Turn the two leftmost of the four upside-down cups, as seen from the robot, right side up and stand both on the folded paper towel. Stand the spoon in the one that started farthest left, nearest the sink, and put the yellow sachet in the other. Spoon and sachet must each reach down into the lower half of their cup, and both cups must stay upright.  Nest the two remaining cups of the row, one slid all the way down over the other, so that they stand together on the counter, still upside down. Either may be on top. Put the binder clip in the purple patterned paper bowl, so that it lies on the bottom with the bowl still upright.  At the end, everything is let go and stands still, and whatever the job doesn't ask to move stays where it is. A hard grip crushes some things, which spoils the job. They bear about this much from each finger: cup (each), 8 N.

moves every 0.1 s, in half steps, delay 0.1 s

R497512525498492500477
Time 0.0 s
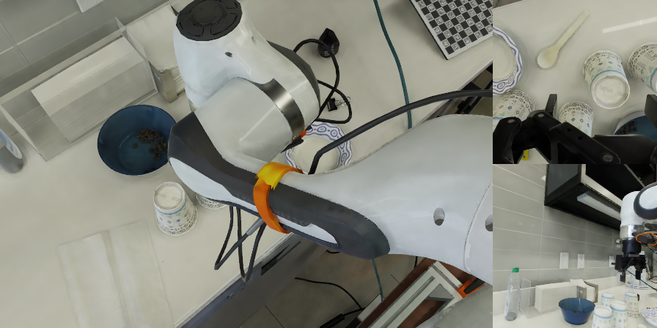C563 R491670339504600506411506455089e570573251

R493524549496482501477
R490534576494474501481
R485540597494468501491
R483540601494470501500
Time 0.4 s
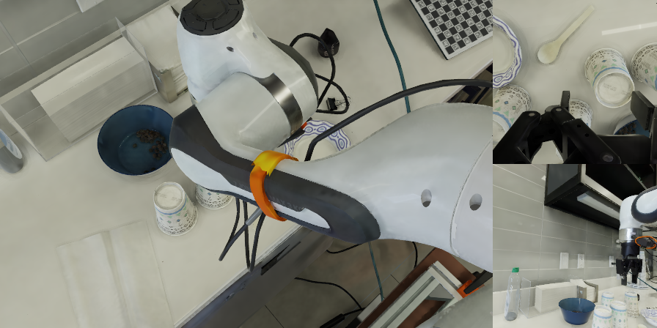C563 R491673344503600504415505447066e567574256

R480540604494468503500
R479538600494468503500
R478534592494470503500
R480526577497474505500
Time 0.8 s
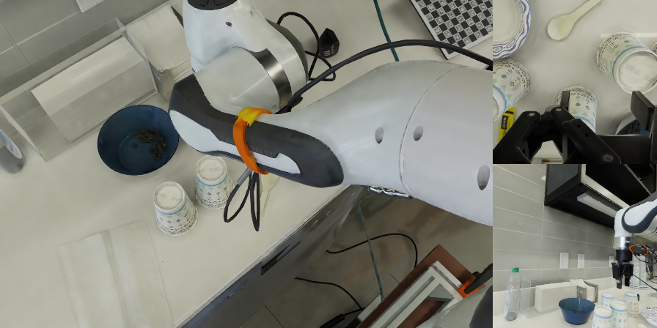C563 R490681358503600502425503434066e560575267

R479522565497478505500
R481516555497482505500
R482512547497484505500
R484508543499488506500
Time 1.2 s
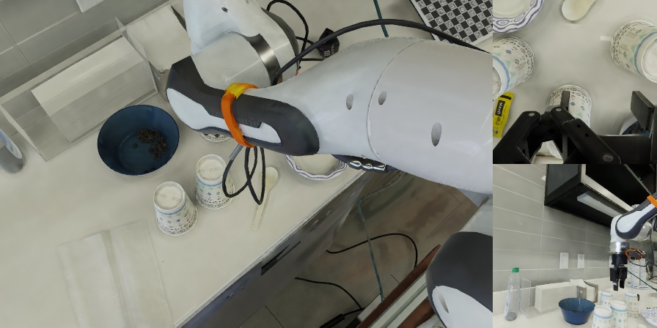C563 R489684364503600501430502428066e557577273

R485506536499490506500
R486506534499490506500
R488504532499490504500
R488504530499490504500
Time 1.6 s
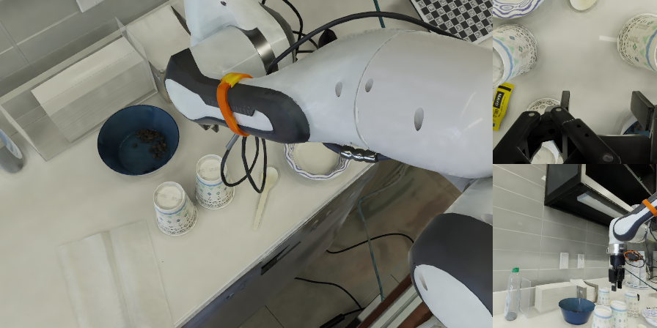C563 R488685368502600500434502425066e555578276

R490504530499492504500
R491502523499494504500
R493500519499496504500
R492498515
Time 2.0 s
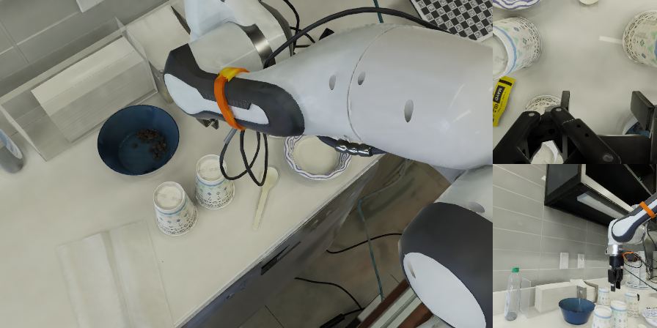C563 R488686370502600500436501424066e554578278

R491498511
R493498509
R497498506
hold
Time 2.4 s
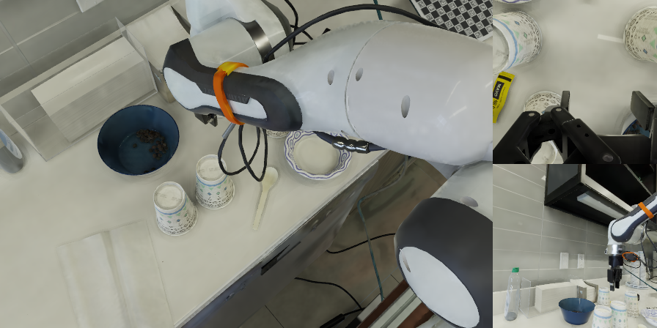C563 R487686372500600500436500423066e553579279

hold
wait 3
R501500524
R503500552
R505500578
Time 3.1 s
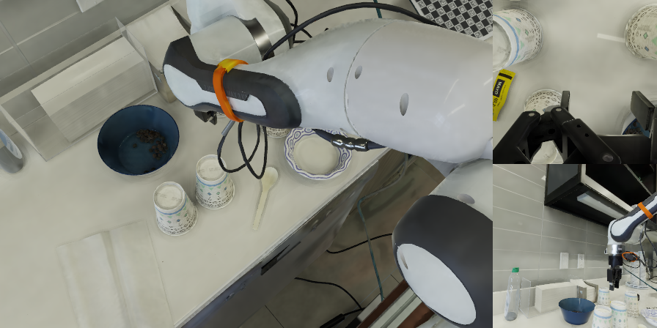C563 R487685375500600501436500423066e552580282

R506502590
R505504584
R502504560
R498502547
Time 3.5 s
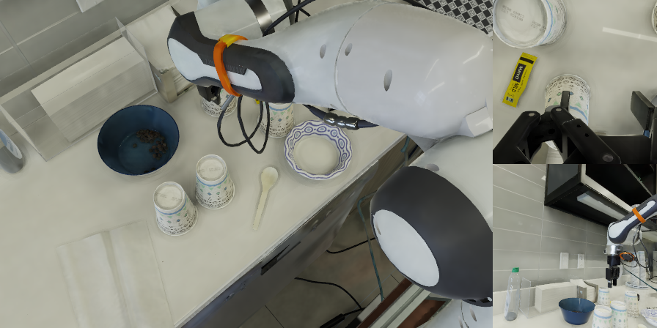C563 R488686387499600502436501423066e550583288

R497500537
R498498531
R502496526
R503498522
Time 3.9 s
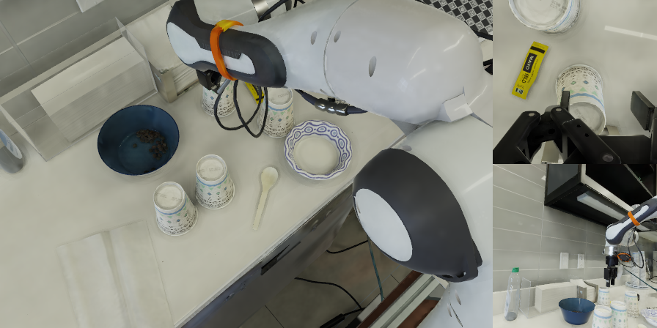C563 R488686392499600502436501423066e548585292

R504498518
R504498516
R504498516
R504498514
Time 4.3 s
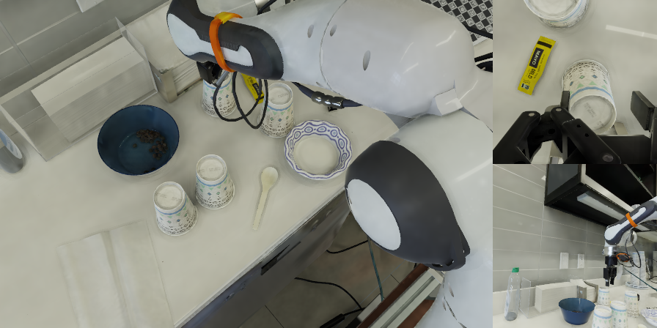C563 R488686396499600502436501423066e547587294

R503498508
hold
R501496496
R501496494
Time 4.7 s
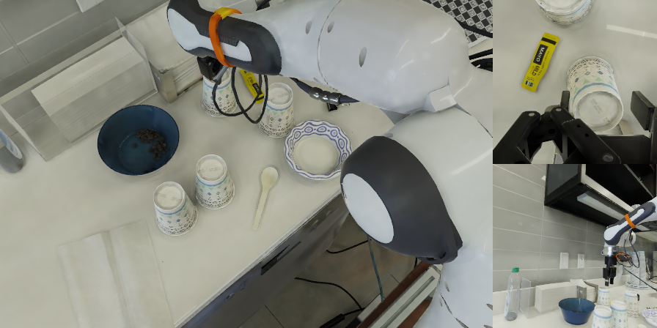C563 R488686397499600501436500423066e547588295

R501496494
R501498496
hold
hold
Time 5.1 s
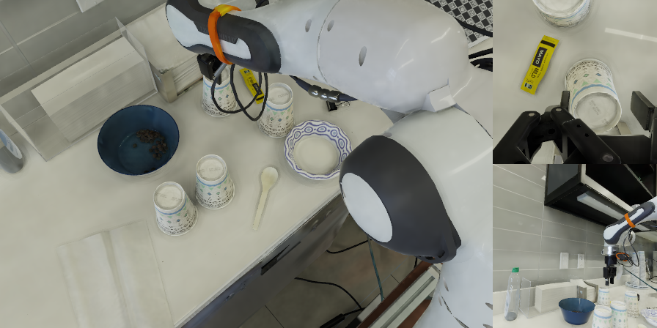C563 R488686397500600500436500423066e547588296

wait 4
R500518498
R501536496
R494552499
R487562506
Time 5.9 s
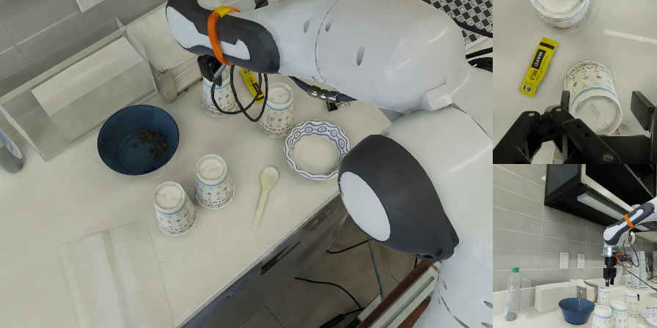C563 R489689396501600498436499423066e546589297

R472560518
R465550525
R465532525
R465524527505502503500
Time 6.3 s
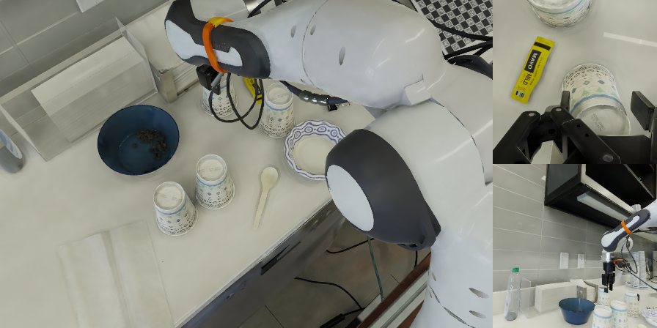C563 R486697397502600497437499422066e544592300

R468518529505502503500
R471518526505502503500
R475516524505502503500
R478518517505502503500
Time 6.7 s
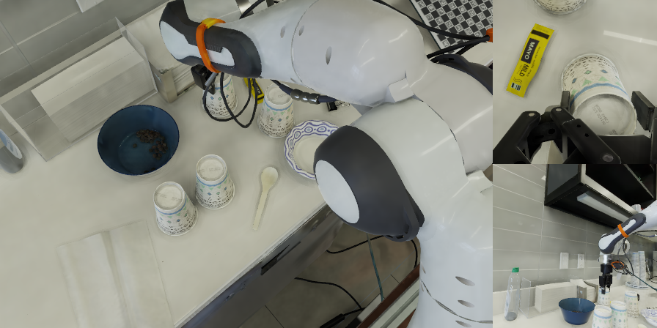C563 R483699400501600497437499422066e542595303

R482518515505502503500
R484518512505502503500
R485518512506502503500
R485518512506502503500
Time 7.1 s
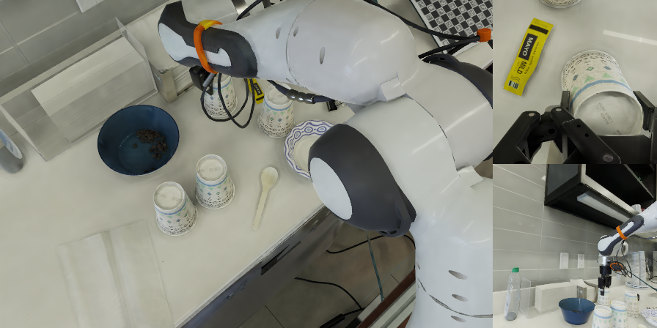C563 R482701401501600497437498422066e541597304

R487514510504502501500
R487514510504502501500
R489514510504502501500
R489514510504502501500
R489514508
R489514508504502501500
R489514508504502501500
R491514507
R493514505
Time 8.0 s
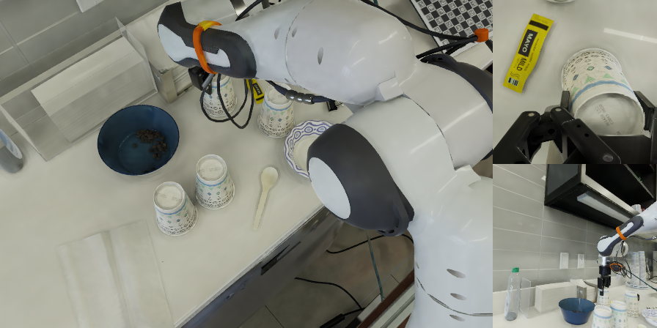C563 R482701401500600498437499422066e541597304

R495512505
R495512505
R495512505
R496512503
R496512503
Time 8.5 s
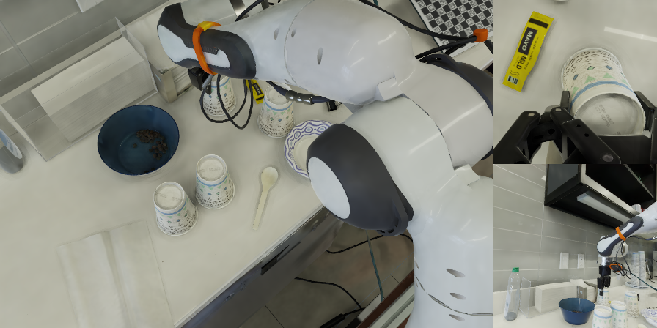C563 R481702402500600499437499422066e541597304

R496510503
R496510503
R496510503
R496510503
R496510503
R496508503
R496508503
R496508503
R496508503
R496508503
R496508503
R496478503
R496448503
R502404498504504501500
R509364491505504503500
R537340463507504507500
R542368454503502506500
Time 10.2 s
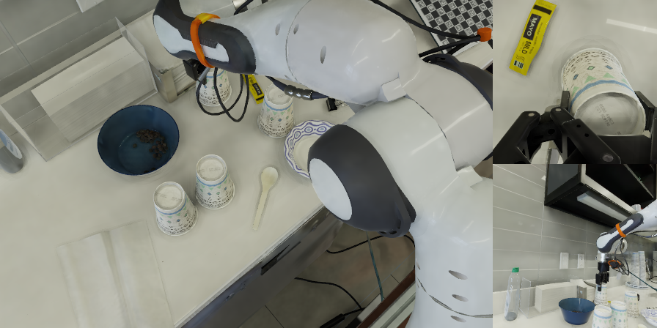C563 R479691405497600503437501423066e542594302

R564372433503502508500
R594386417501502506500
R585418424
R602416418
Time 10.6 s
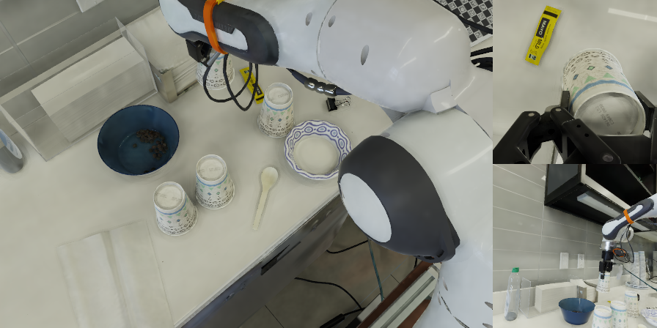C563 R485675401493600507435501424066e548587293

R611436422
R619452427494496497500
R618464431491496495500
R603474438491496495500
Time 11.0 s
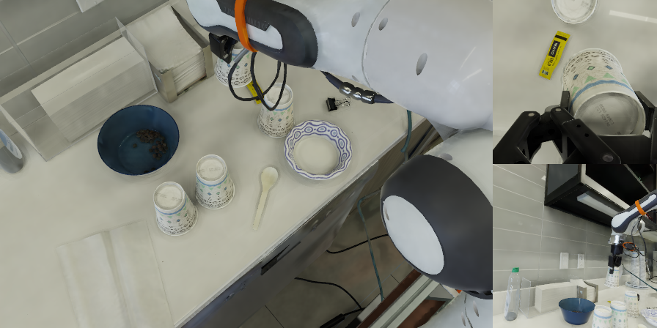C563 R499668396494600507435501424066e555581285

R585486444489496495500
R572494448489496495500
R564498453491496493500
R557498456491496493500
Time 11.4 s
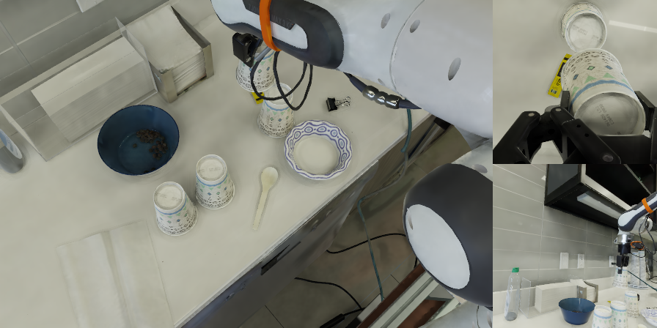C563 R506668393496600504434501425066e557579282

R553494458493494495500
R551490461493494495500
R551488463493494495500
R551488463493496493500
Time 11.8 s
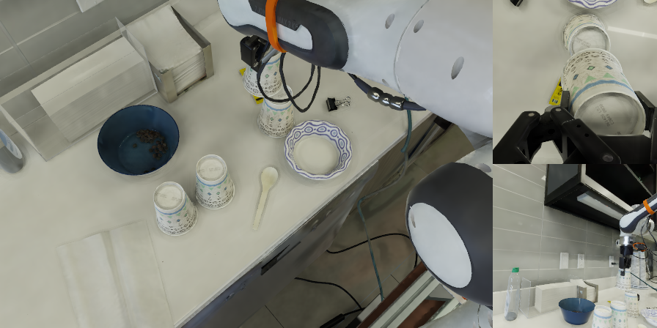C563 R509670392497600502435500424066e558579282

R549488463495496493500
R545486464495496495500
R542484464495496495500
R538482467497496494500
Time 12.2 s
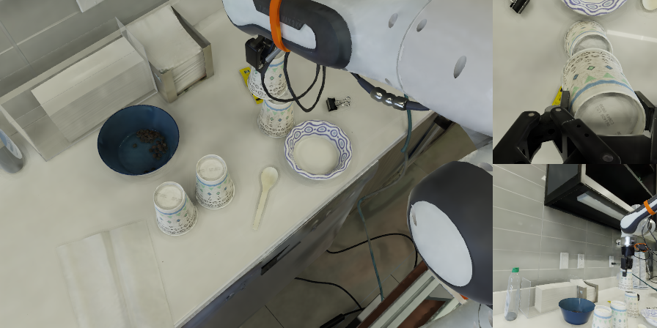C563 R511671392498600501435499424066e558579282

R536482467497494494500
R534482467497494494500
R534482467497494494500
R528482472
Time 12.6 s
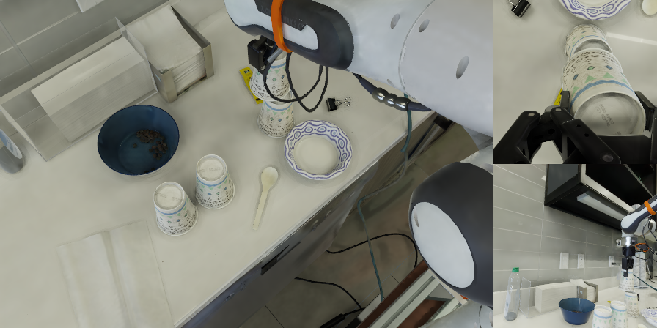C563 R513670390499600500436499423066e559578280

R521484479
R511490488
R503498495
R498504502
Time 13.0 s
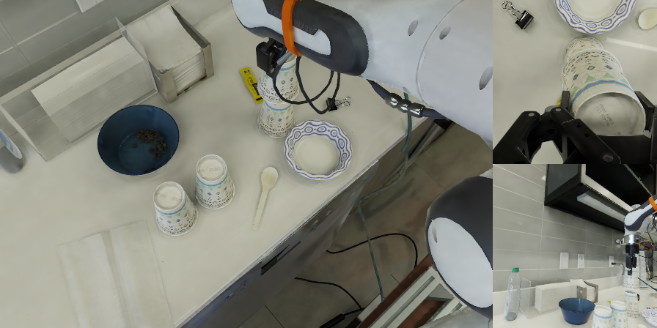C563 R516668387500600500437500423066e561577278

R497506506
R495504507
R495504509
R495504509
R495502509
R495502509
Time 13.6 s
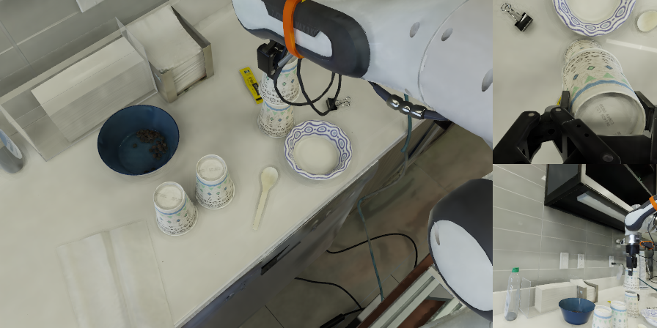C563 R516669387500600499437500423066e561577278

R495500509
R495498509
R495496509
R495496507
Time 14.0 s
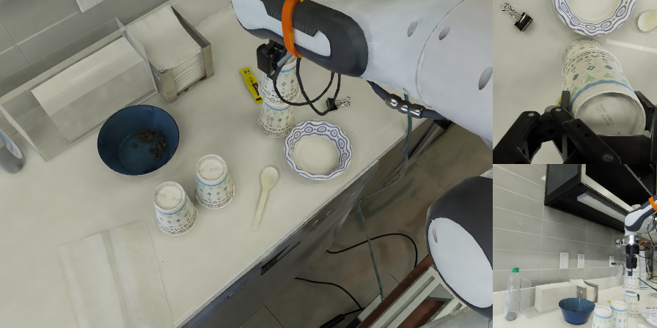C563 R516669387500600499437500423066e561577278

R497498505
hold
hold
hold
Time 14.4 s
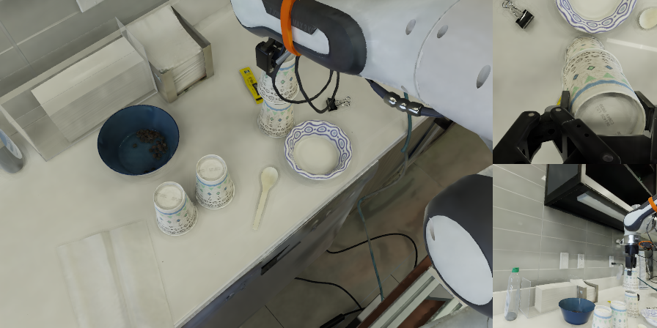C563 R515669388500600499437500423066e560578279

hold
R502530498
R502560498
R502560498
R505578493
R505584491
R507584489
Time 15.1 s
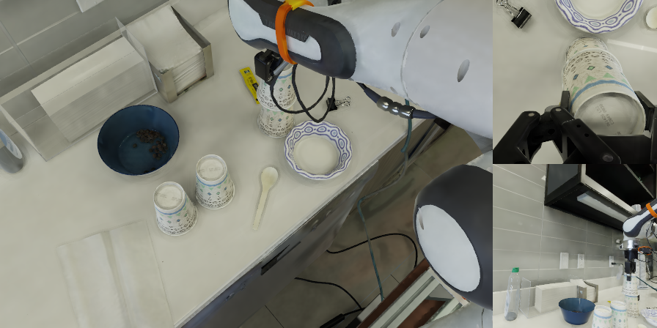C563 R515679389501600499437500423066e559579282

R508582487
R506570487
R507558489
R507544489
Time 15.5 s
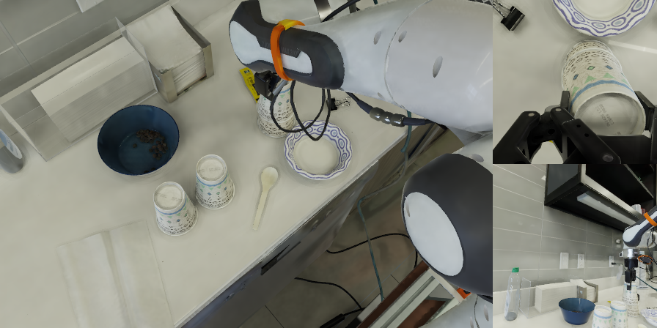C563 R515690388501600499437500423066e557580285

R507536491
R507528491
R507526491
R505524491
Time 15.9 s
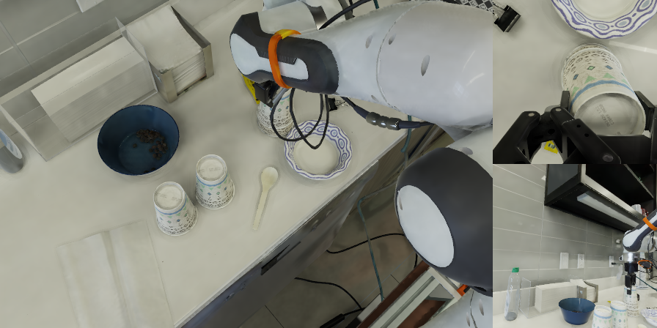C563 R516695388501600499437500423066e557581286

R505518489
R505520489
R505520489
R505518489
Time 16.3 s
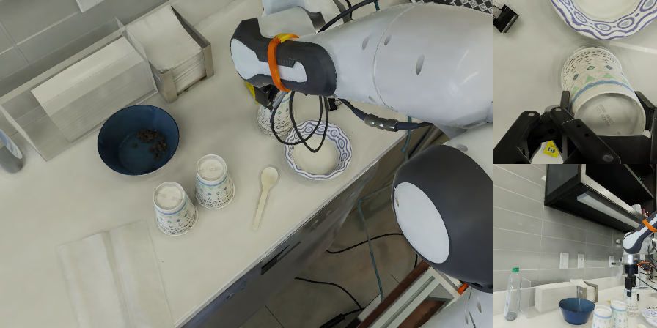C563 R516697388501600499437500423066e556581287

R505514491
R505510491
R505506491
R505504491
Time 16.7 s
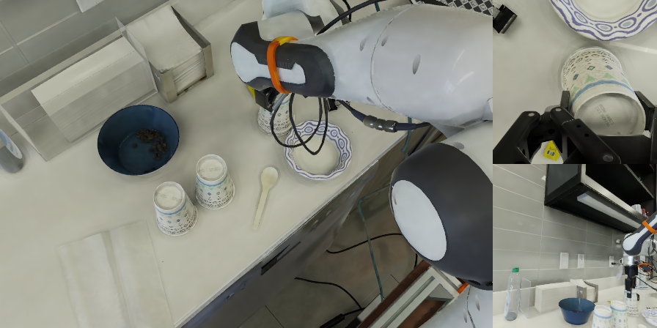C563 R516698388501600499437500423066e556581287

R505504491
R505504489
R505504489
R503504490
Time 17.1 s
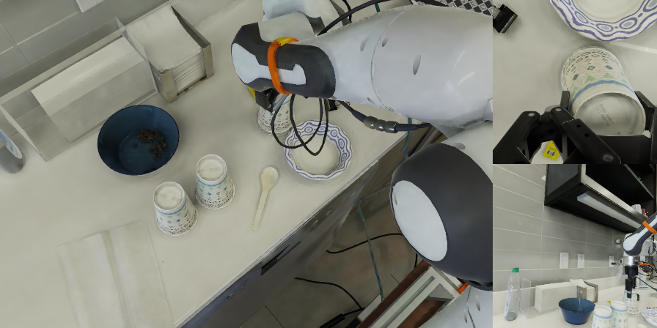C563 R516698388501600500437501423066e556581287

R503502492
R503502492
R501502492
R501504492
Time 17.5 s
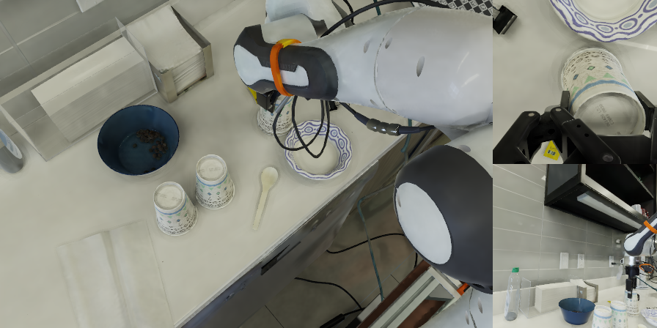C563 R516698388500600501437500423066e557581286

R499504494
R499504494
R499504494
R499504494
R499504494
R499504494
R499502494
R499502496
R499502496
R499502496
R499504496498502500512
R499504496498502500512
R500500498498500500509
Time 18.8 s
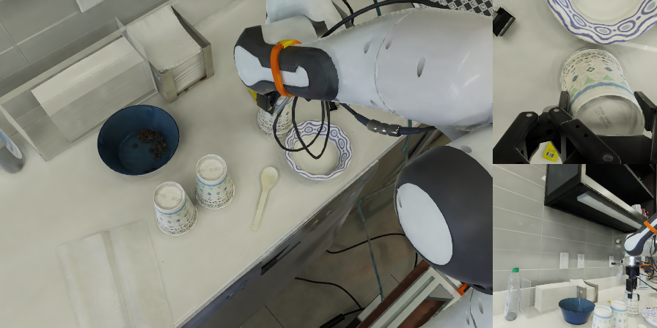C563 R517701385500600498436499423078e557581286

R498488512
R494452519
R495420521
R511400521504488499500
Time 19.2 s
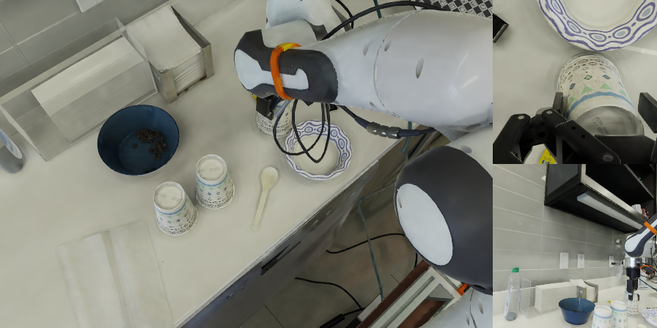C563 R516697386500600498437499423078e558580285

R525390519503474495500
R554414523505462493500
R576440528505452489500
R594476536504448487500
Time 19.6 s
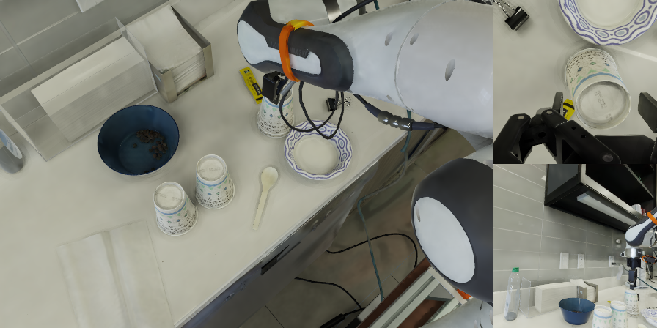C563 R522685388501600500452500412078e560579282

R600502539504444485500
R596524539502444484500
R592540540502442484500
R582556539502442484500
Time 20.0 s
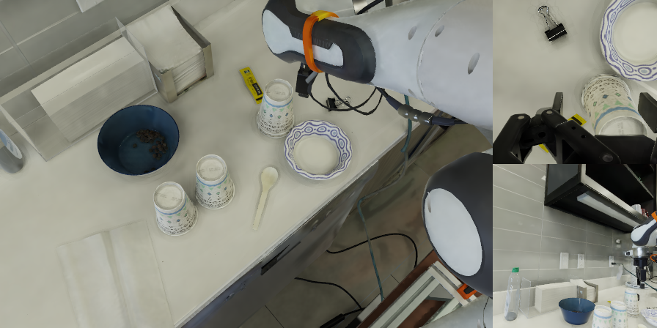C563 R536688391506600500478501402078e562579284

R574566542504442483500
R564570542504446485500
R554566539504452487500
R543556536505458489500
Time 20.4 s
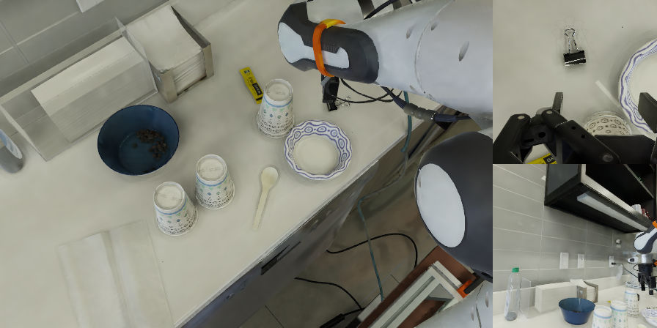C563 R544697394511599500501500400078e562581287

R530536530505470491500
R522528527507476491500
R518524526507478491500
R516522526507480493500
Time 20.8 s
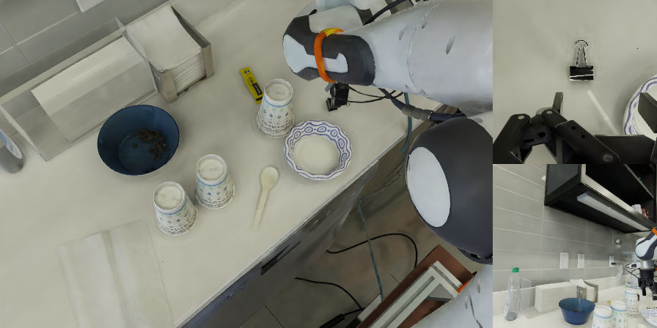C563 R547703395513599500515498401078e561582291

R515522524507482493500
R517522524507484493500
R517520522507484493500
R515520522505484493500
